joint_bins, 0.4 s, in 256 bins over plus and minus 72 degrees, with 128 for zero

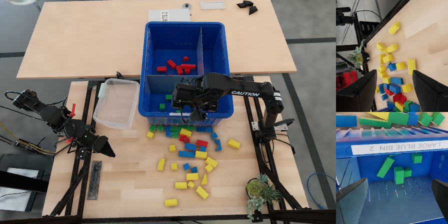R joints -3 108 116 -85 16 -92, 75 -74 254, 28 19 -94, 2 98 20, 66. L joints -31 34 37 -37 0 86, -126 255 226, -43 -71 -56, 23 51 -83, 39. Camera -334 20 1026, 44 0 -90, -2 -100 -1

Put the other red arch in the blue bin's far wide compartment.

143 114 95 142 118 153 214 128 128 128 128 128 128 127
